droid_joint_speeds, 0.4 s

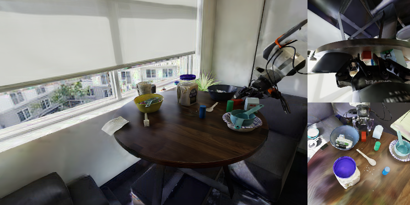R joints -4 23 -44 -111 68 100 -128, 548 -264 18, 49 60 -63, -77 64 0, 54. Camera 295 642 374, 68 -63 -37, -70 -71 -7

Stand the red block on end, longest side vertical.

[0.00, 0.00, 0.00, 0.00, 0.00, 0.00, 0.00, 0.88]
